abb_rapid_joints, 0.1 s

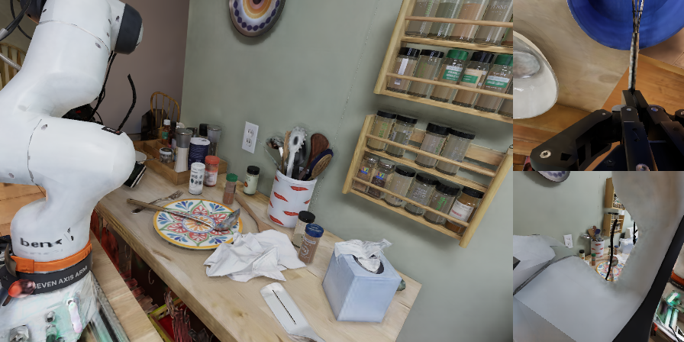R joints 55 35 20 -98 -52 140 80, 274 684 92, 39 18 -90, -44 90 -2, 6. Camera -88 -514 523, 69 62 -38, 71 -68 18
MoveAbsJ [54.7,35.3,19.6,-98.0,-51.7,140.1,80.4], vmax, fine, tool0;
g_MoveTo 5.9;

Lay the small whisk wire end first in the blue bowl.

MoveAbsJ [55.7,33.9,17.9,-101.0,-54.8,142.8,84.4], vmax, fine, tool0;
g_MoveTo 0.0;
